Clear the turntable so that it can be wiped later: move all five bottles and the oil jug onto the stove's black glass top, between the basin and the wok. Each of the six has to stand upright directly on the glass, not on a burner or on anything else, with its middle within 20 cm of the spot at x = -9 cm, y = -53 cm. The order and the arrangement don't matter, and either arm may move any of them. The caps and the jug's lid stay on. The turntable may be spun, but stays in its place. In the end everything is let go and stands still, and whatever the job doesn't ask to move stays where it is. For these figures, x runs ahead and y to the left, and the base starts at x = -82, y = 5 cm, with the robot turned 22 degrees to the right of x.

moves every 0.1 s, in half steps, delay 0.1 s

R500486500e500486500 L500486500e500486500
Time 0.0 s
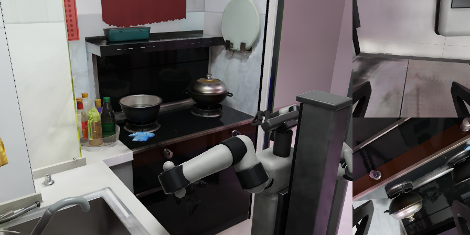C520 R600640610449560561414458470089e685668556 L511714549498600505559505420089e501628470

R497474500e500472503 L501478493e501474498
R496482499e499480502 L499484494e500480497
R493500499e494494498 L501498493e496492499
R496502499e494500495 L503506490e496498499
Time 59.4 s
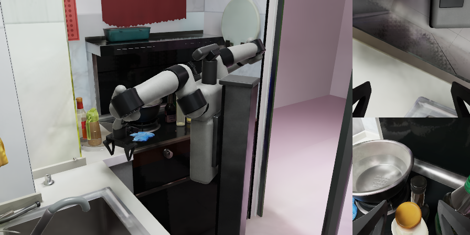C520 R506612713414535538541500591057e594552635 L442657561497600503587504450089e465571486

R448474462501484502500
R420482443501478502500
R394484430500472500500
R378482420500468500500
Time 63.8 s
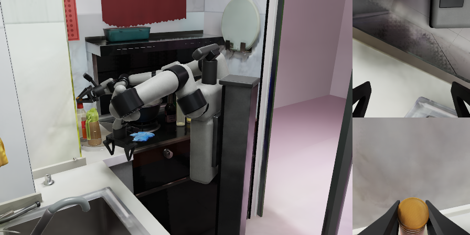C520 R375617640412534466463500593028e503582643 L442657562497600503587504450089e465571486

R500500496500500500473
R498482496
R496462497
R498430496
R495394498
R492378493500498509490
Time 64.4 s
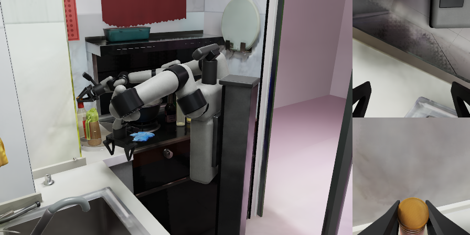C520 R375612640414538466464502593028e503579643 L442657562497600503587504450089e465571486

R493392495500498509490
R498442496
R499472498
R499480498
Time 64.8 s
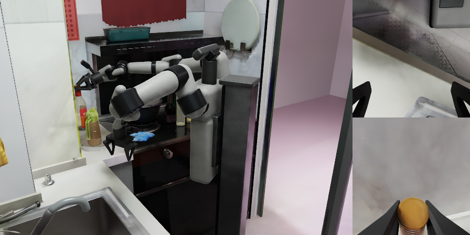C520 R374601639413535466463500593028e503574642 L442657562497600503587504450089e465571486

R499480498
R499480498
R500482500
R499484503
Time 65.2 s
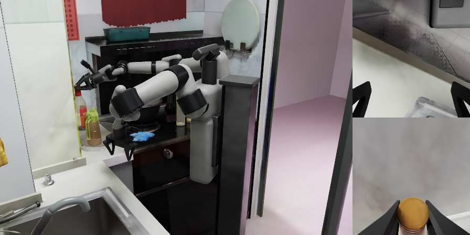C520 R374601639413535465463501593028e503574642 L442657562497600503587504450089e465571486

R500488500
R499492498
R499494498
R499494498
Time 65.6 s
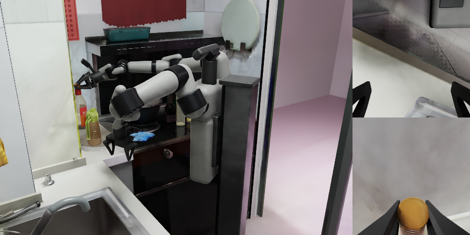C520 R374599640413535465463500593028e504573642 L442657562497600503587504450089e465571486

R499494498
R500496500
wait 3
R509498518
R517498536500502500490
R541500551501506497490
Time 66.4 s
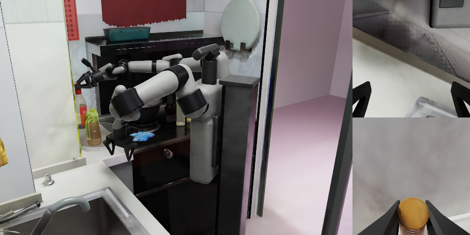C520 R376598642413534465463500593028e507573645 L442657562497600503587504450089e465571486

R561504551501508497490
R594504545502512499490
R620502542502516499490
R637506540501520497490
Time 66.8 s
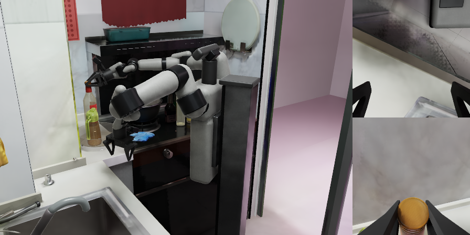C520 R393598646411534469467501595028e523569653 L442657561497600503587504450089e465571486

R641500543502522499490
R641496535503522501490
R641496535503524501490
R641498535502526499490
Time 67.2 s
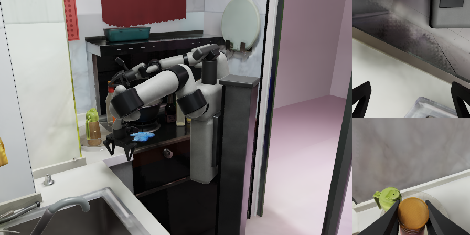C520 R422599650408534482481501598028e550562657 L442657561497600503587504450089e465571486

R641496538502526499490
R638498546502526499490
R638500551502526499490
R637506561503528501490
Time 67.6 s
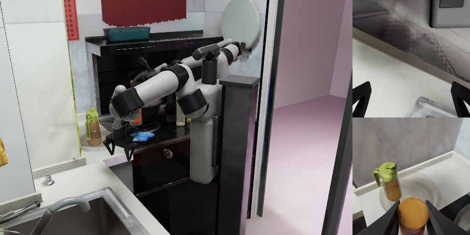C520 R446599655406535494495501600028e572555651 L442657561497600503587504450089e465571486

R634506564503526501490
R631510571502524499490
R629512572502524499490
R628514574502522499490
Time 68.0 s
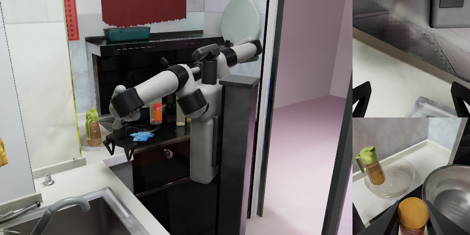C520 R476602669407535513514501599028e594552634 L442657561497600503587504450089e465571486

R626516575502520499490
R625516581502520499490
R627520589502520499490
R625522585502518499490
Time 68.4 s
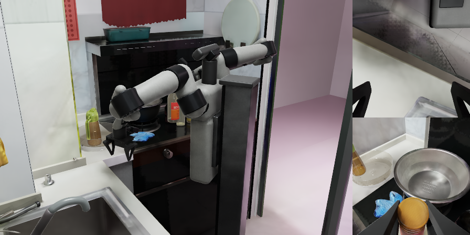C520 R500604684409534524526501597028e604551621 L442657561497600503587504450089e465571486

R624524583501518497490
R620528581500518496490
R619528579500516496490
R598532565498512496490
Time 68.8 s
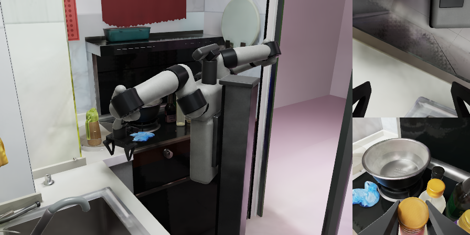C520 R520607698412534533535499594028e606551616 L442657561497600503587504450089e465571486

R578536553497512499490
R546558530497506499490
R520576512
R504566503
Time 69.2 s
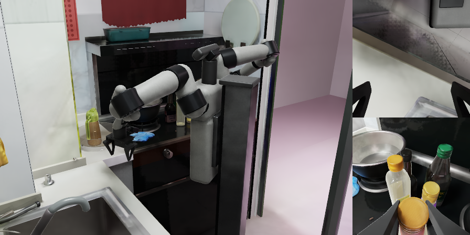C520 R535615708414532540542499591028e604552619 L442657561497600503587504450089e465571486

R500548500
R501520502
R505514502
R509510504498504496531
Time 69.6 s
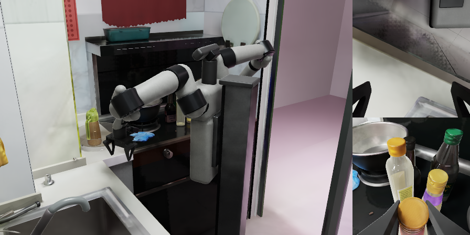C520 R534622708413533538540500592028e601552625 L442657561497600503587504450089e465571486

R511508503498504496531
R508510502498502496526
R509514500497502495506
R508510498
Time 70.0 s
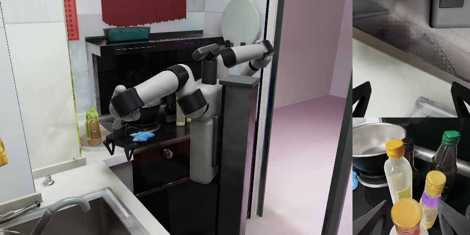C520 R534622708414533539541499591057e601552625 L442657561497600503587504450089e465571486

R505508497
R504506498
hold
hold
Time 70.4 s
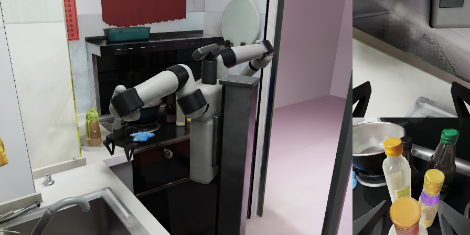C520 R534622709414534539541500591057e601552625 L442657561497600503587504450089e465571486

hold
hold
R505470497
R511438494
R493426488502492504523
